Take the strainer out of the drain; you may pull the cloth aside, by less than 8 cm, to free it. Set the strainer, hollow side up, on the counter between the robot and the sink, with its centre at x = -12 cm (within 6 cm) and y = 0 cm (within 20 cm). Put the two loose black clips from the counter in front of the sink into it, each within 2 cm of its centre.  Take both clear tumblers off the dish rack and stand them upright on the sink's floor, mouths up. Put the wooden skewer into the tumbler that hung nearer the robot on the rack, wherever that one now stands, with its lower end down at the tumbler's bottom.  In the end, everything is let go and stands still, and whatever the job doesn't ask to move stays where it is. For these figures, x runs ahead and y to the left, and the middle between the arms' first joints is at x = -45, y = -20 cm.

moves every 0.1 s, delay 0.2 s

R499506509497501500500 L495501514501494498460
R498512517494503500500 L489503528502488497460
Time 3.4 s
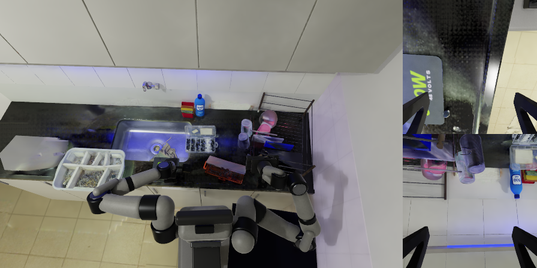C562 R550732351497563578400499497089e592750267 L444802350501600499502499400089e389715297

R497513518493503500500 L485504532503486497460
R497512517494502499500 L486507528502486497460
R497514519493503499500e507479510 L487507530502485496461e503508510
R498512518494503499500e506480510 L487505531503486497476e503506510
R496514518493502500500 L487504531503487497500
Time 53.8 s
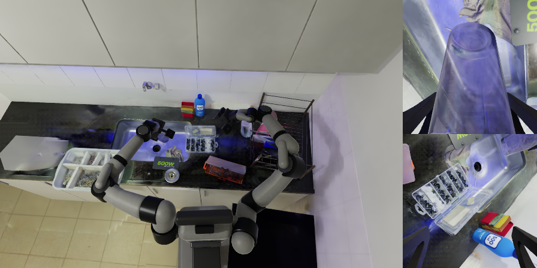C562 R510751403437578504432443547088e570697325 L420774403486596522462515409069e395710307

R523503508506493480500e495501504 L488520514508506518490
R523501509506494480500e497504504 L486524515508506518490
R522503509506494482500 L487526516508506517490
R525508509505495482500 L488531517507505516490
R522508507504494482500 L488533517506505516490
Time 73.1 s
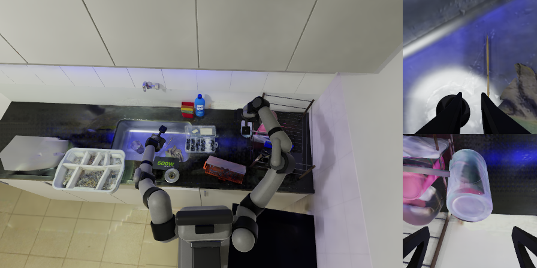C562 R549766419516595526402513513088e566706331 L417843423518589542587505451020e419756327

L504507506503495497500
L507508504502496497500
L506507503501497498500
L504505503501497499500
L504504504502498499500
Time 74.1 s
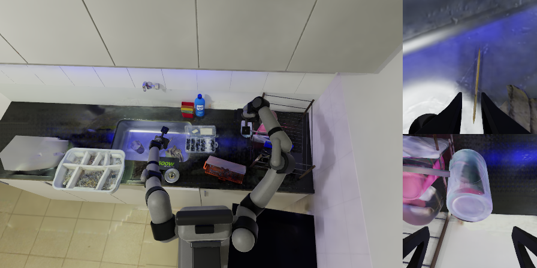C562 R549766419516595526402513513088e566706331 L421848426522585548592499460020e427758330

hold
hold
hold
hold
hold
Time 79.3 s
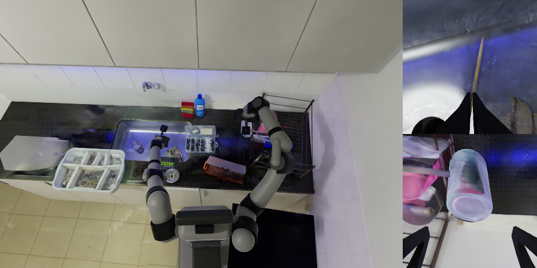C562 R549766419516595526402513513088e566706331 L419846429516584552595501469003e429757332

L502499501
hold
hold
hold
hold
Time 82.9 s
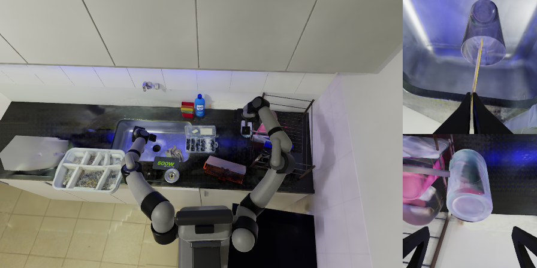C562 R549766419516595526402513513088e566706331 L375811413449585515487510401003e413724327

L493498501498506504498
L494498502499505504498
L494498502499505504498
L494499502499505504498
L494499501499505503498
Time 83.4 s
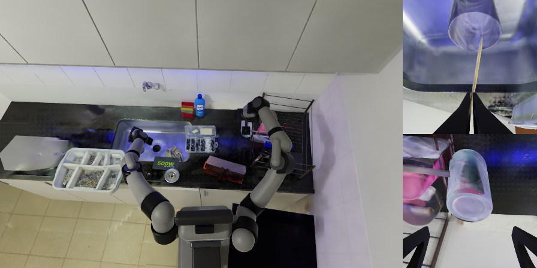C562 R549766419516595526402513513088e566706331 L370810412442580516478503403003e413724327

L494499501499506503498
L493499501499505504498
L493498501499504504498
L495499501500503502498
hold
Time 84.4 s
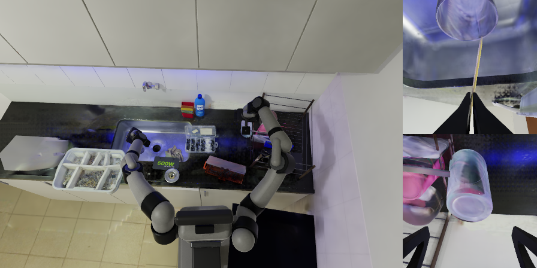C562 R549766419516595526402513513088e566706331 L367810412438577519470499405003e414724327

hold
L501514503
L503529505
L507532501
L512540498498502498498
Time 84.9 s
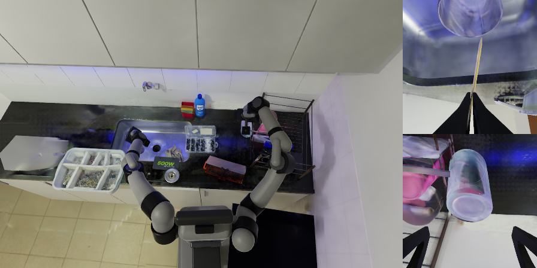C562 R549766419516595526402513513088e566706331 L364811414437575520470501405003e416727329

L508538502
R503515499498500499500 L503535500
R505529499495500499500 L506537494497500498498
R507541497492500499500e487513513 L505534493497500498498
R507543496492500498500e485515515 L501530493
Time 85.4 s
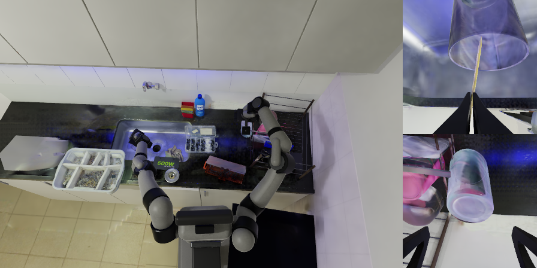C562 R550770420516596524402513514088e565707332 L369826417439576523467502406003e422739333

R502525498495499499460 L496519491498498500514
R499509500498499500460 L499513490497499500514
R500499501500500500472 L500506494498499500512
R501498501501500500486 L499503497
R501499500500500500486 L500503497
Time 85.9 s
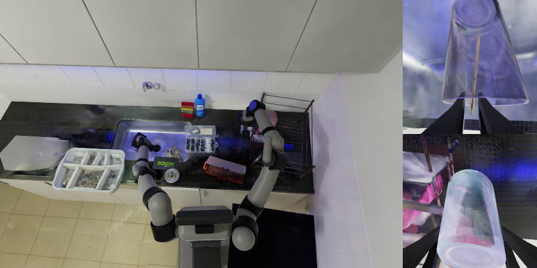C562 R551782419518597517402516512062e561712336 L368832416439576522467501406015e419748330

R501498500500500500486 L501504497
L501503498
R498480502 L503487499
R497480503 L500483499
R495464507 L494464504
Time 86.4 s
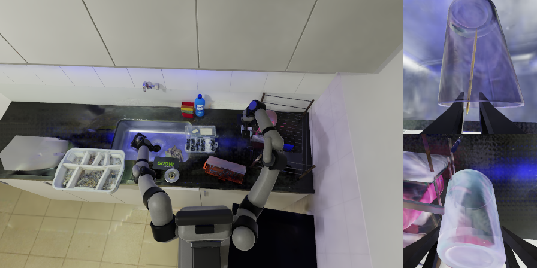C562 R552781418518597515402516512063e560711337 L370834414440578519467498406015e419745330

R493456506 L493452505503499500500
R492447507 L495443505503499499500
R493445508 L509440502503497491540e464453480
R490453503504501501490 L523444494501495485540e462453476
R495477499 L512467493500496490540
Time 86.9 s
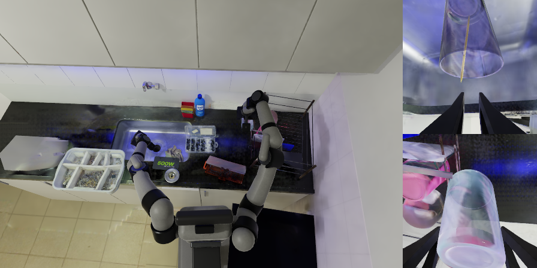C562 R549759421518597519402516513063e557708337 L374817413446582519467500406029e416730329

R498489500e499501500 L495485497500498498540
R502497500e500507502 L493499498500499501530
L496500499500499501514
L497499500
L497500499
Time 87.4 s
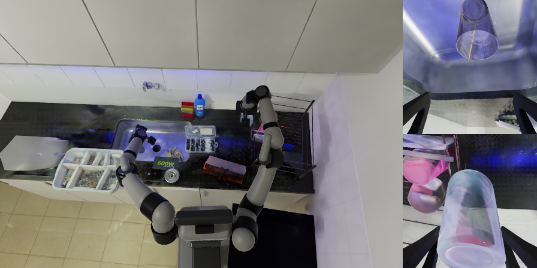C562 R547754421519596519402516514063e556708337 L378808412453587518470503405089e409721324

L497500500
L499500500
hold
hold
hold
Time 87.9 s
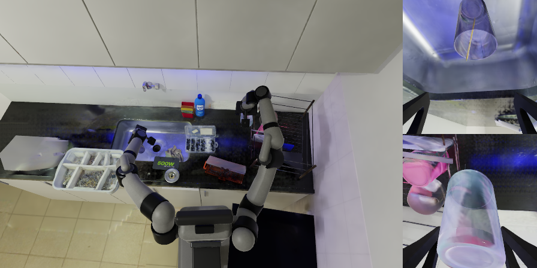C562 R547754421518596519402516514063e557708337 L378808412452586517471503404089e409720324

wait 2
R492501497498502505490 L510488496499499495500
R484500494497503510490 L520478492498498489500
R482499492496504511490 L523468492499498487500
R483498493497505511490 L521465493499497488500
R483496494497505511490 L522468491498497487500
R483496493497505511490 L524470491498498487500
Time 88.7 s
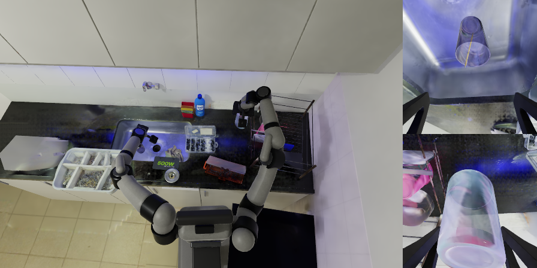C562 R539754418503599514402501517063e558706336 L386800408466593513475504403089e405714320

R483497493497505511490 L524469492499498487500
R483497493497505511490 L524468492499498487500
R482498493496505511490 L525468492499498487500
R481496493496504512490 L525468492498498487500
R481496493497504512490 L525468492498497486500
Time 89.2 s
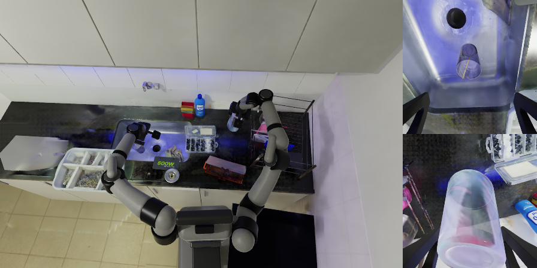C562 R530754414484598507405483526063e561705334 L399787403487599508481505402089e402706313

R482497494497505511490 L524469492499497486500
R479496494497505513490 L524469491499498487500
R476495494497505514490 L524469490499498487500
R477495494498505513490 L525468491499498487500
R479496494497505513490 L525468491499497487500
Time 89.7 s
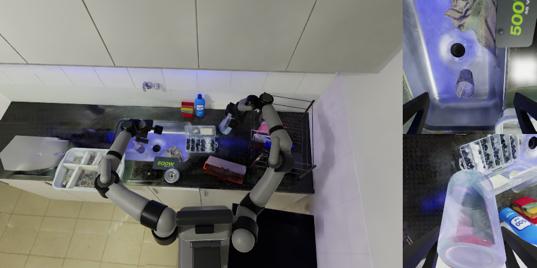C562 R521753410466594501412467535063e565705332 L411774398511599504487506401089e400700308

R478495494497504514490 L524469491498497487500
R478497493497504514490 L524469491498497487500
R478498493497505514490 L524468492499497487500
R478498493497505513490 L524468491499497487500
R478498494496505514490 L524469491499497487500
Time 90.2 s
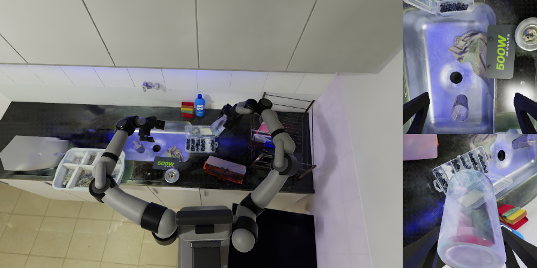C562 R511752406447585499423453543063e569706329 L424760394534594502493504400089e398696303

R478498494496505514490 L524469490498497487500
R478498493497505514490e504498496 L525469490498497487500
R479498493497505513490e504497496 L525469490499497488500
R479497494497505513490 L525468491499498488500
R481495496497505513490 L524468492499497487500
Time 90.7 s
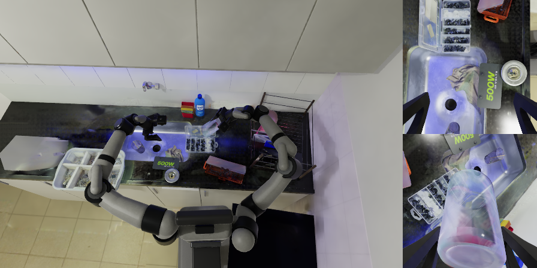C562 R501752401431572497437442552063e573708327 L437746389554584501499501400089e397693299

R479495494497505514490 L524468492499497487500
R475498492495506516490 L514481495500498492500
R471499490494506519490e501500499 L505491499
R470498490494507519490e499498501 L500497502
R470497490495507518490 L501498502
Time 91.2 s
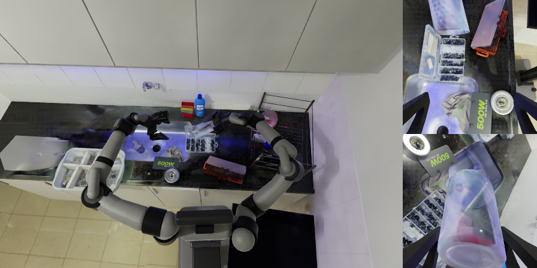C562 R490749397414552500459433562063e575710325 L445736385567575500501499400089e397691296

R469495490495507518490 L501498502
R469497489494506519490 L501498502
R473501490494506518490e493502508 L501498501
R477501492495506515490e490496509
R479499492497504511490
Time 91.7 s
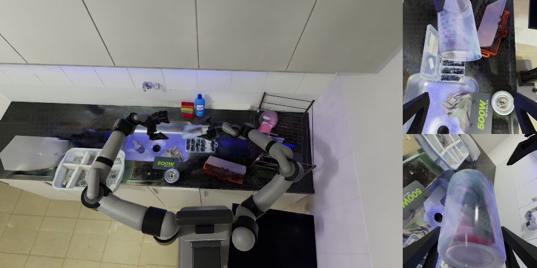C562 R476748392403523507488431571063e575712326 L445736386567574501502499400089e397691295

R487498496498502506490
R490498498498502506490
R491499497498502507490e491495507
R490499496498502507490e490494507
R490501495498501504490
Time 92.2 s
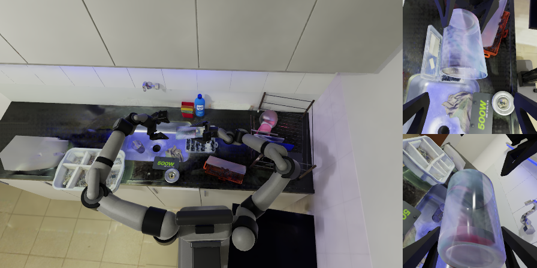C562 R470747390401511510501433575063e572712329 L445736386567574501502500400089e397691295

R493500498499502504490
R494499499499502505490
R493500497499502505490e493497505
R493501496498502504490e493496505
R494500497
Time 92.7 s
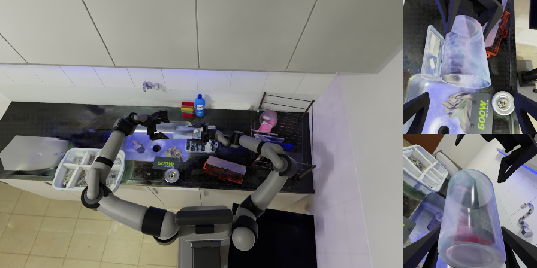C562 R467747388401504512507435576063e570711330 L445736386567574501502500400089e397691295

R497501500
R500501502
R501500503
R501500503
R501500502
hold
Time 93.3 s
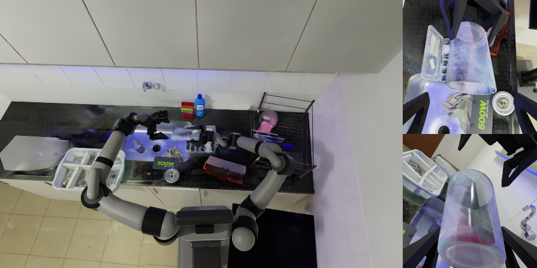C562 R465748387401503512507437577063e568711331 L445736386567574501502500400089e397691295

hold
hold
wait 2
L510512501
L520523502500499501500
L516520501
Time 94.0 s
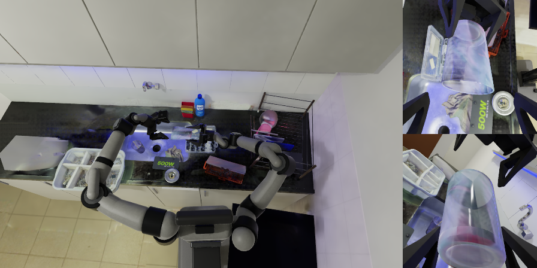C562 R465747387401503513508437577063e568711331 L446735386567574503503501400089e397691296

L518525499497501501500
L520528502
L515523500
L508515497498501500466
L500505499499500501466
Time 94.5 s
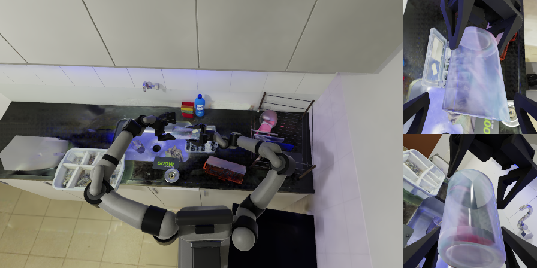C562 R465747387401503513508436577063e568711331 L456745388567574503503501400089e398693299

L497504500499499501479
L498504500499500501489
L498503500499500501489
L498503500499500501489
R500500500500500501528 L498503500
R499500500500500501528 L498502500
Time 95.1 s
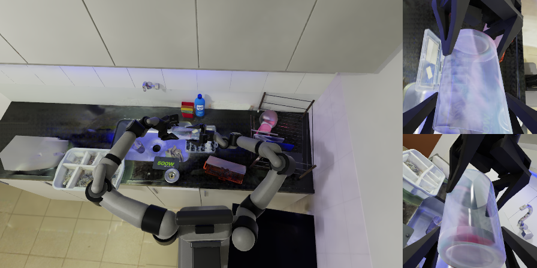C562 R465747387401503513508437577063e568711331 L456746387567575502503500400067e398694300

R499501499500499500522
R500502499 L501499500
R500502499 L501498501
R500502499 L502498500
L502498500
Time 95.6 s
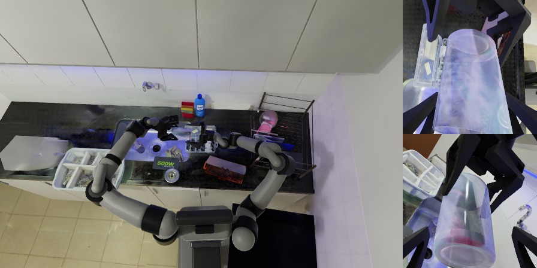C562 R465747388401502513509436577088e568711331 L455747388565576502504499400067e398694300

R512504499 L486496500
R524505499 L471494500
R525506502 L470495501
R527502499 L471506506504501508490
R531501494e514494487 L476515509506505514490
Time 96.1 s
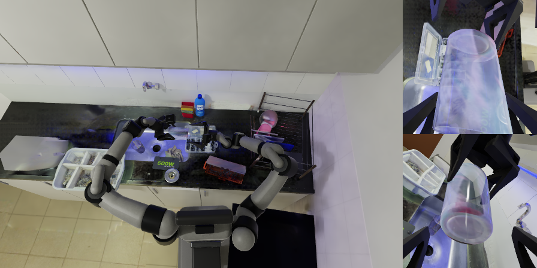C562 R472747389401502514509437577088e571711329 L447745388566575503505499400067e397694299

R526500497e509492491 L487512507504505510490
R523490495 L494513506503504509490
R525485488 L495518507504505511490
R531487490 L495518509505505512490
R532487491 L495517510505504512490
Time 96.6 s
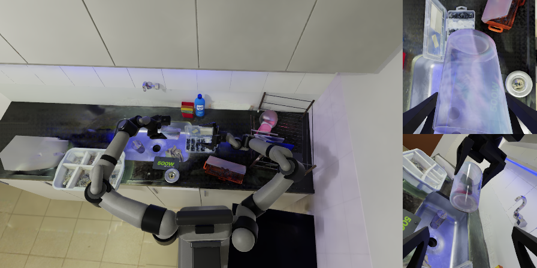C562 R484747385401503512508437578088e578710323 L439752391550586505498507400067e398694300

R530485487 L494517512507504513490
R529486489e517496476 L496514511507504512490
R515489494 L495516513507505514490
R503493497 L494519516508506517490
R499498498 L493522517509507518490
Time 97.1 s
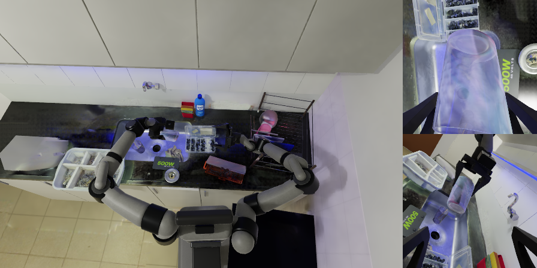C562 R499743382401502514510438577088e586709314 L435761395530595508488513401067e400696304

R499500498 L493522517509507518490
R499500498 L491522517509505518490
L492521518509505518490
L493521518509507519490
L492521518509507519490
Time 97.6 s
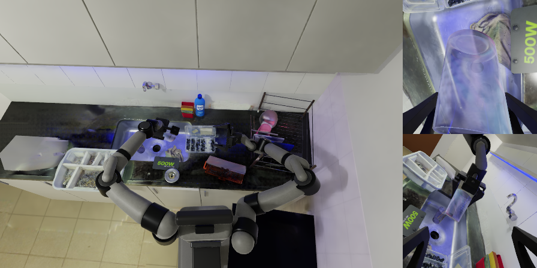C562 R498742382401503513509437577088e587708313 L431774402501598518472518406067e404698311

L493523519509506518490
L493525519509506518490
L493529519509506517490
L494532518508507517490
L497524513505505512490
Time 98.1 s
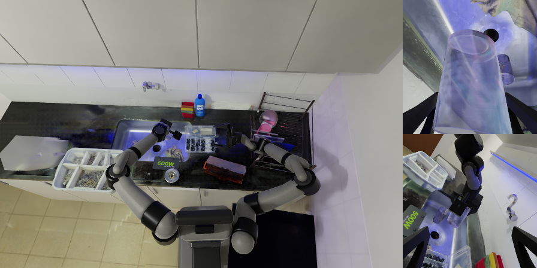C562 R498742382401503513509437577088e587708313 L426785412472590533457519412067e409702318

L499524513504504509490
L498525518506504509490
L496531520506504510490
L499525510503503507490
L502527509501502504490
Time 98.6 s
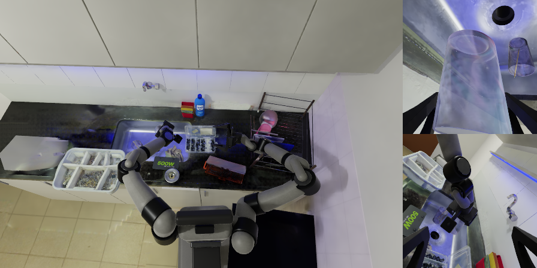C562 R498742382401503513509437577088e587708313 L422798419458581542448517416067e415712326

L501526516502502503490
L500530520503502503490
L504524511502502502490
L507527509
L505529514
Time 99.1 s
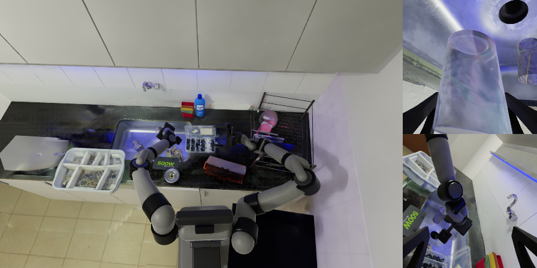C562 R498742382401503513509437577088e587708313 L420813424454578543447515417067e422724331

L503531517
L505526510
L508522507
L507519508
L504515510
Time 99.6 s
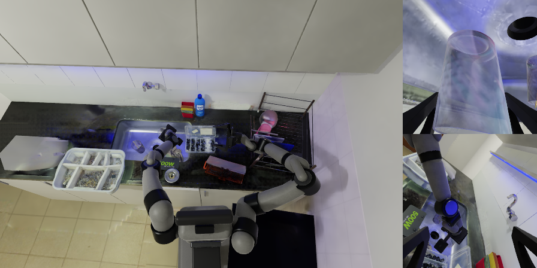C562 R498742382401503513509437577088e587708313 L421826429454578543447515417067e431735335

L504514507
L506512505e516511503
L507509505
L505507504
L503507503
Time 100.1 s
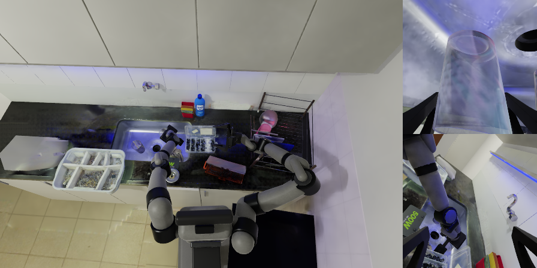C562 R498742382401503513509437577088e587708313 L421831433454577544447516417067e440741337

L504506503
L503506503
L502506502
L504504503
L503502501
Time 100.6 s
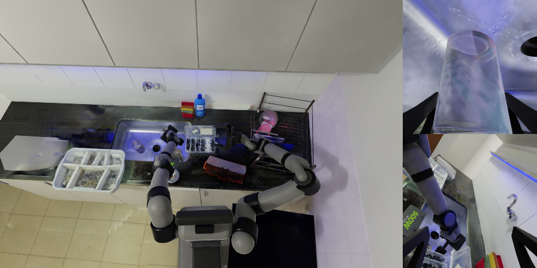C562 R498742382401503513509437577088e587708313 L422834434455577545446517418067e441745338

hold
L501498501
L500498502
L500497502
L501498501
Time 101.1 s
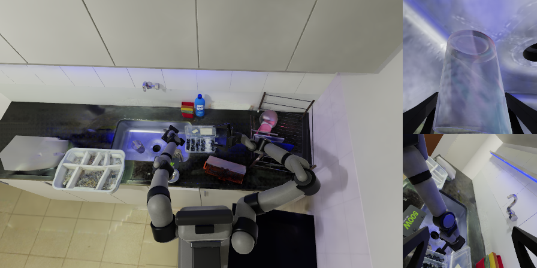C562 R498742382401503513509437577088e587708313 L422835434455577545446517418067e441747337

L500498501
L499497502
L499498502
L500498501
hold
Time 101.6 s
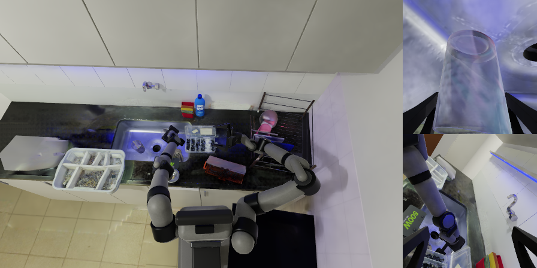C562 R498742382401503513509437577088e587708313 L422835435455577546445516418067e441747337

hold
hold
hold
L499503499
L499505499
L500508497
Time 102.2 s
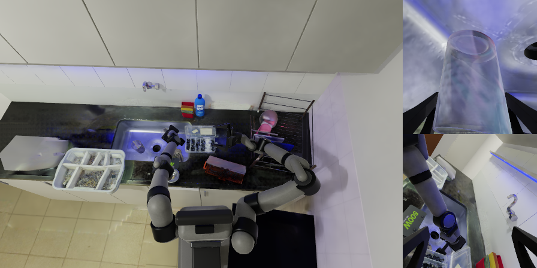C562 R498742382401503513509437577088e587708313 L422834435455577546445516418067e440747337

L503508497
L503508497
L503508497
L503508497
L503507497
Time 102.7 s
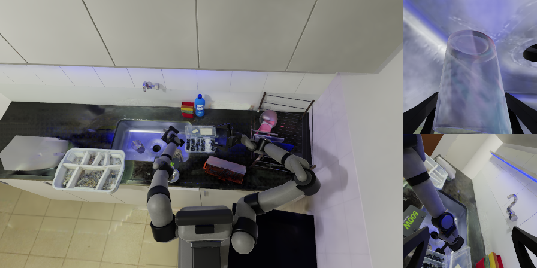C562 R498742382401503513509437577088e587708313 L422837434455576546445517418067e440749337

L503507497
L503507498
L503508497
L503508496
L503507496
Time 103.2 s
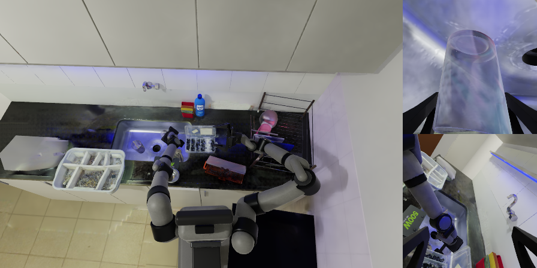C562 R498742382401503513509437577088e587708313 L421839434454576546445517418067e439751336

L502508497
L503509497
L504509495
L505511494
L500500500500500500490
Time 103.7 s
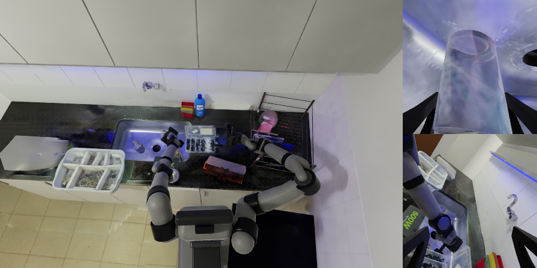C562 R498742382401503513509437577088e587708313 L421839434454575547445517418067e439753336

L500500500
hold
L500503498
L501503498500500500522
L501503498500499500522
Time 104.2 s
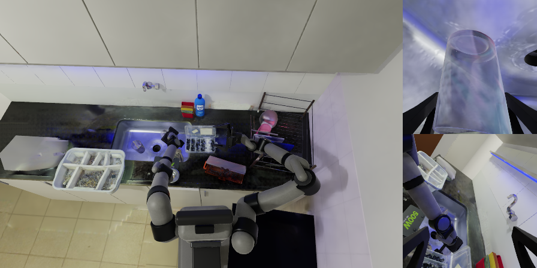C562 R498742382401503513509437577088e587708313 L421839434454575547444517419067e439753335

L501502498499500499517
L501502499
hold
hold
L501502498
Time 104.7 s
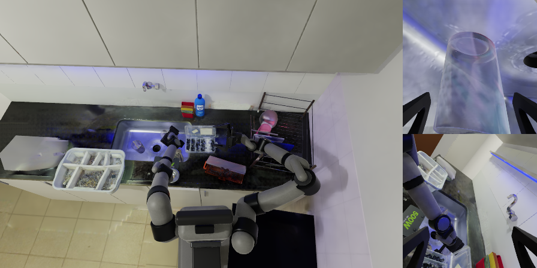C562 R498742382401503513509437577088e587708313 L421839435454575547445518419087e439753336

L502489498
L500485499
L491467507503499502500
L489470510504499501500
L493463506503500501500e492470501
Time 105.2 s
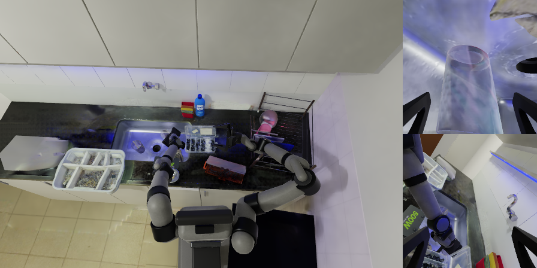C562 R498742382401503513509437577088e587708313 L424837432455577545445515418087e439747336

L495472502e488476499
L496457503
L496441503
L493432499
L489453502502498501500
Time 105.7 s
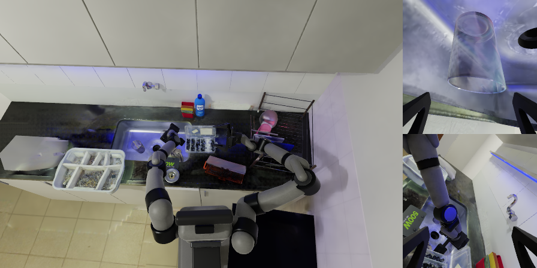C562 R498742382401503513509437577088e587708313 L425822431456577546443516420087e433735336

L491479503
L495500500
L499503498
hold
hold
